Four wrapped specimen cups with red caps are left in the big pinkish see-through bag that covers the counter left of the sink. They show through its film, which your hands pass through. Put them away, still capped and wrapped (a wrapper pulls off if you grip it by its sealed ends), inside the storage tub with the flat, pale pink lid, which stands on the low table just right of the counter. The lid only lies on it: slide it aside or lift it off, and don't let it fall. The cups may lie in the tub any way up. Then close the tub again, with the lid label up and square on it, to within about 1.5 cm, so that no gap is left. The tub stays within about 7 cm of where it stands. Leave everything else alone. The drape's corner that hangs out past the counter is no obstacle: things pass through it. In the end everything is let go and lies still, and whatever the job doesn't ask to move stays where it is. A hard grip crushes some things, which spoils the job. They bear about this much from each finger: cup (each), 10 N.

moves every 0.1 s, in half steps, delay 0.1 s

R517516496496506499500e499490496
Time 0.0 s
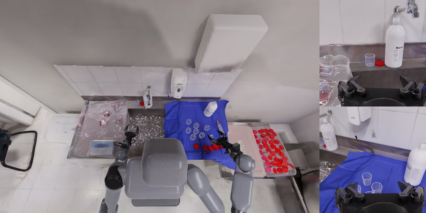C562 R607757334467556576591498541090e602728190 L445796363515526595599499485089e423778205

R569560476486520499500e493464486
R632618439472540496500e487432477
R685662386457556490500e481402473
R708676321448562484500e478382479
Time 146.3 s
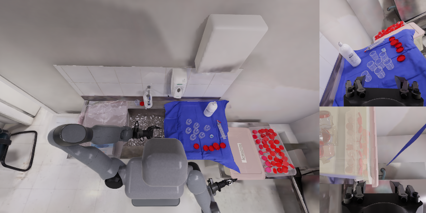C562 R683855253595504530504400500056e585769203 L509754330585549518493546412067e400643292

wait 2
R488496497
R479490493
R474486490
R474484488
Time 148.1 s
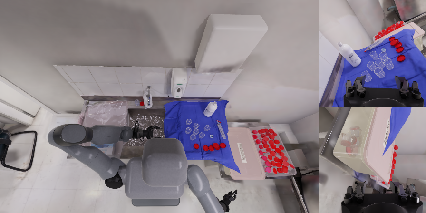C562 R664835230577545546538411524056e593713182 L509754330585549518493546412067e400643292

R501496504
R501498504
hold
hold
hold
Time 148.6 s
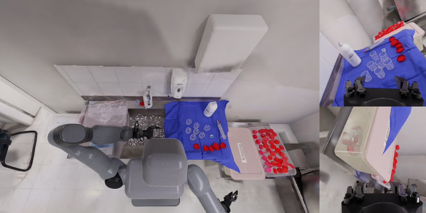C562 R664834230576546546539411525056e594710182 L509754330585549518493546412067e400643292

hold
hold
hold
hold
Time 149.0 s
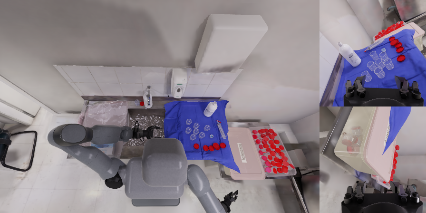C562 R664834230576546546539411525056e594710182 L509754330585549518493546412067e400643292

hold
hold
hold
hold
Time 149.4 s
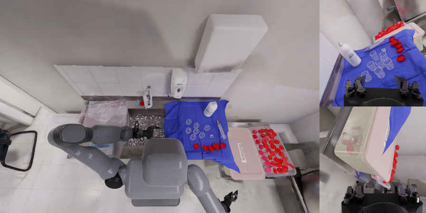C562 R664834230576546546539411525056e594710182 L509754330585549518493546412067e400643292

hold
hold
hold
hold
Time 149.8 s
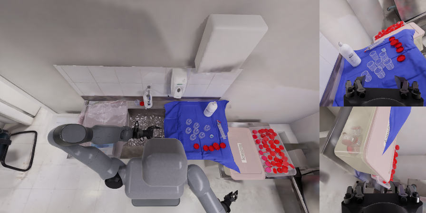C562 R664834230576546546539411525056e594710182 L509754330585549518493546412067e400643292

done
